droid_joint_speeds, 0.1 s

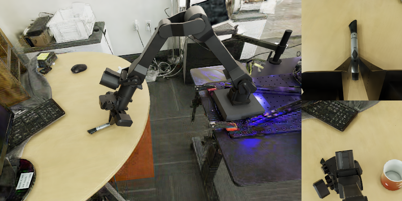R joints -7 129 74 -1 -16 -20, 509 -12 19, 56 22 -80, 33 -95 -2, 11. Camera 335 457 574, 0 -71 -70, -99 9 -10

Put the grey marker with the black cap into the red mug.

[0.01, -0.10, -0.01, -0.07, 0.04, -0.08, 1.00]
